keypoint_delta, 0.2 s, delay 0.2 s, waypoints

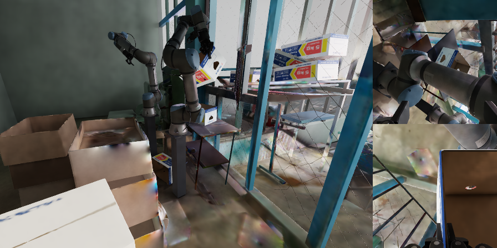R 155 -33 1260, 29 95 -14, -52 28 81, 5. L -563 -3 2061, 72 66 -22, 68 -74 -2, 88. Camera 1173, 0 34 94, 100 0 0

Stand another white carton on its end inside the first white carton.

R529525573514480461520485449 L500500499501500501500500500
